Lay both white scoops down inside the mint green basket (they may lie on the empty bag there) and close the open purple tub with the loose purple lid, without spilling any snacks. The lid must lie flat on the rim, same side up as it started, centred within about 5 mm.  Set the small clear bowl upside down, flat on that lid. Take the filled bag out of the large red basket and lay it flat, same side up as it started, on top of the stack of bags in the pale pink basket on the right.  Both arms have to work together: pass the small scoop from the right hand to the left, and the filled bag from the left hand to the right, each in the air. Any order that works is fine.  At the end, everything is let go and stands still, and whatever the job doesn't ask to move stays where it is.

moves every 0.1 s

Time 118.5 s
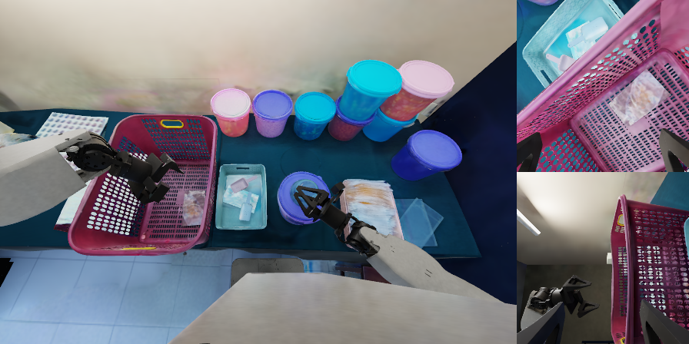C564 R531630302423500563500600499059e647608191 L434625305538593506438530428090e356540216 E500563

L421509508512522504500e500453482
L417520507512522507500e501466488
L427532504511522507500
L457552497507519506500
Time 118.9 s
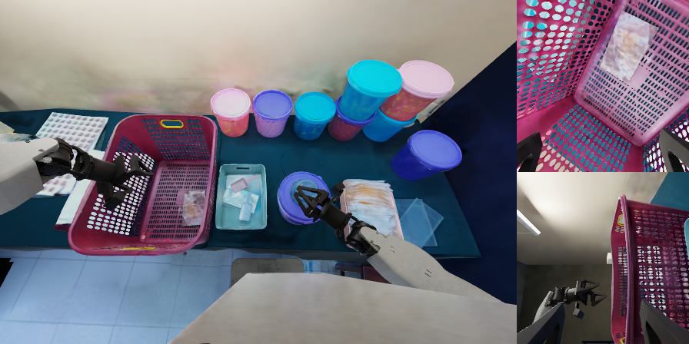C564 R531630302423500563500600499059e647608191 L404634309531594513416534457090e356532212 E500563

L483564495504517504500
L508568495503514501500
L517570494501511501500
L519569494501509502500
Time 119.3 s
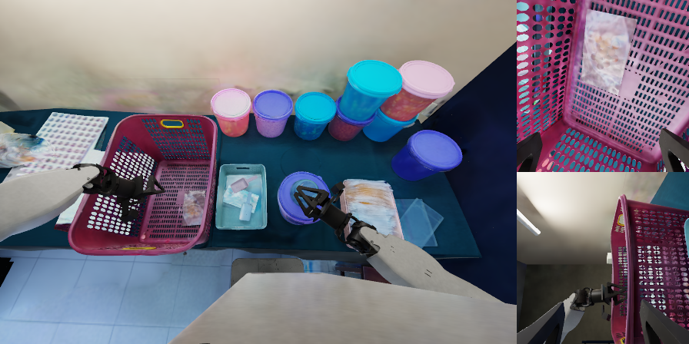C564 R531630302423500563500600499059e647608191 L404661307529595511408531476090e357549216 E500563

L520569496502509502500
L517561495501508502500
Re497501497 L516552495501507501500
Re497501496 L512535498501505500500
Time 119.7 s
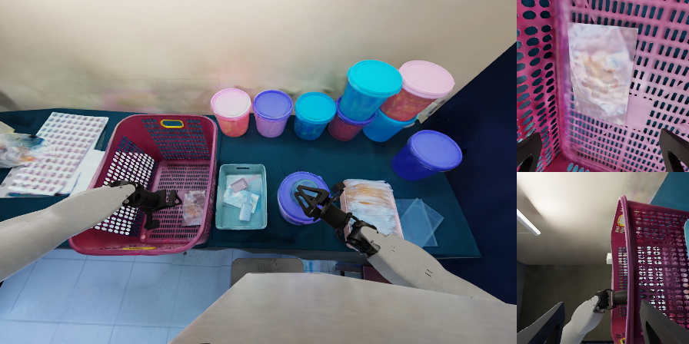C564 R531629303423500564500600500059e647608191 L411684305528596509405529488090e360567220 E500563

L507524499501503500500
R498500498 L502511501
R498500498 L501503501
hold
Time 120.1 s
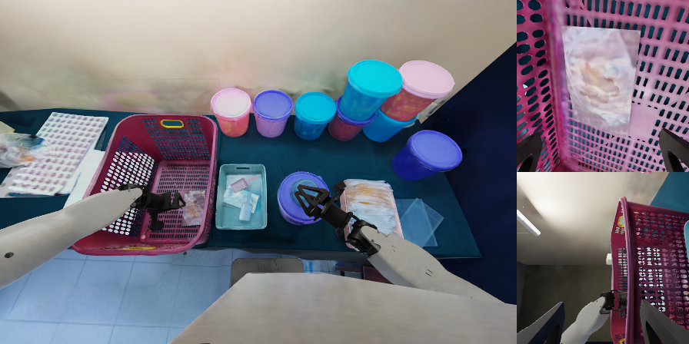C564 R531629303423500564500600500059e647609191 L412689305527596510405528489090e362572221 E500563

hold
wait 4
L501513504498503499500
L502527508497506497500
L504527508497505497500
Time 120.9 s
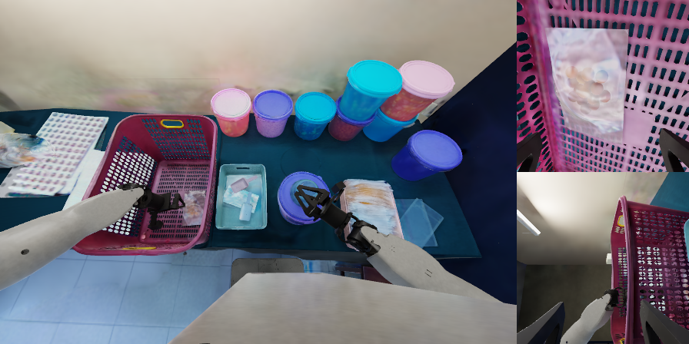C564 R531630303423500564500600500059e647609191 L409696307529596506405529493090e364577223 E500563

L510526509497505495500
L508529510497507495500
L498524511498505499500
L506522506499502497500
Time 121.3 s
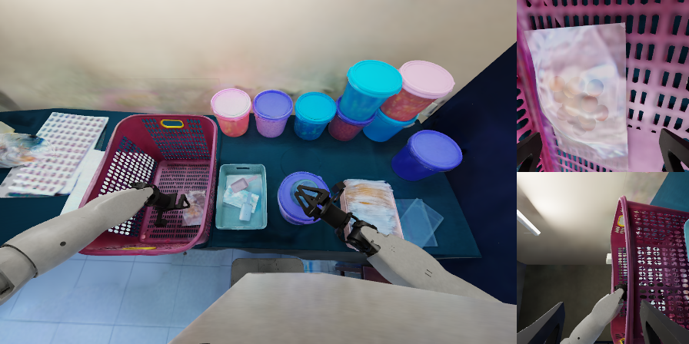C564 R531630303423500564500600500059e647609191 L412706310534594501406534499090e370587227 E500563

L511524504499501495500e511513515
L512521502e509509515
L520510505
L529498511
